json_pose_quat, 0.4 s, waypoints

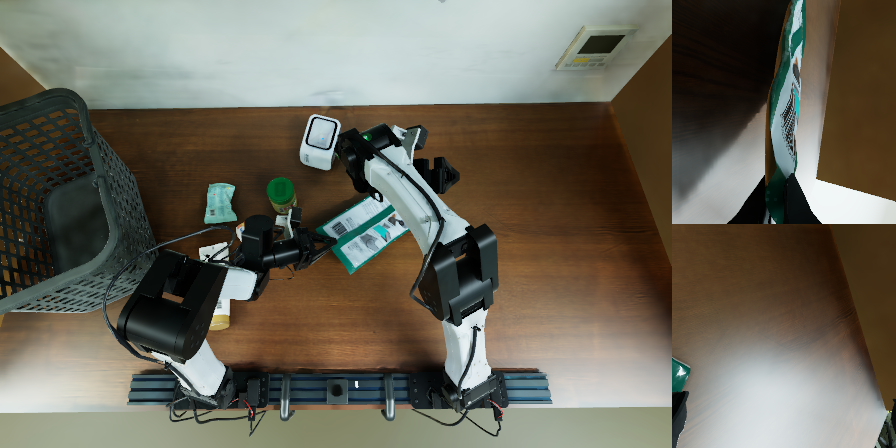R 409 -201 206, 28 -80 -53, -34 -60 73, 94. L 316 17 68, 31 -90 -32, 14 -29 95, 7. Camera 49 -7 860, 37 1 -93, 0 -100 -2
{"right": {"position": [0.409, -0.201, 0.206], "rotation": [0.439, 0.870, -0.093, 0.205], "gripper": 0.094}, "left": {"position": [0.316, 0.017, 0.068], "rotation": [0.577, 0.798, 0.149, 0.084], "gripper": 0.007}}

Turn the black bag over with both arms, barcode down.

{"right": {"position": [0.409, -0.201, 0.205], "rotation": [0.438, 0.871, -0.091, 0.202], "gripper": 0.093}, "left": {"position": [0.313, 0.014, 0.097], "rotation": [0.574, 0.800, 0.155, 0.086], "gripper": 0.000}}
